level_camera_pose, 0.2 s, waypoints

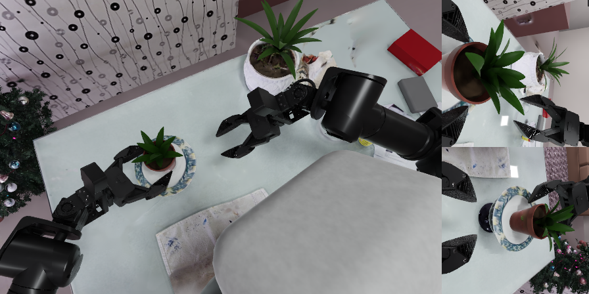R 1 641 216, -74 64 -19, -25 -1 97, 50. L -161 656 181, 64 42 64, 71 0 -71, 92. Camera 858, 0 95 31, 100 0 0
R500660304426564481475499597050 L460664295564542564571500429092

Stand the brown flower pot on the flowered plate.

L458662293564542564570500429092
